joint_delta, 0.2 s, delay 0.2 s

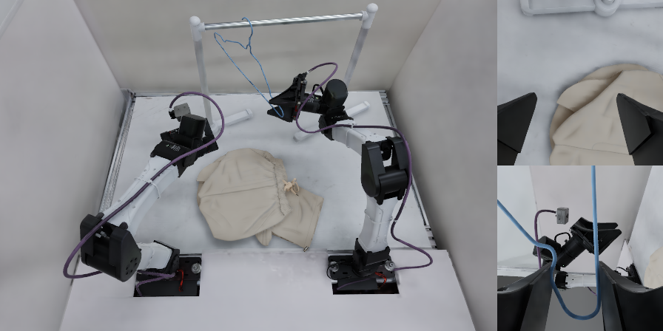R joints 13 116 81 41 -65 94, 434 -27 281, 20 98 5, 4 5 -100, 47. L joints -23 75 64 -35 -25 -34, 343 221 190, 73 15 -66, 31 -94 13, 87. Camera -161 47 956, 49 0 -87, -1 -100 -1

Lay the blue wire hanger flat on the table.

R485422477450482505488
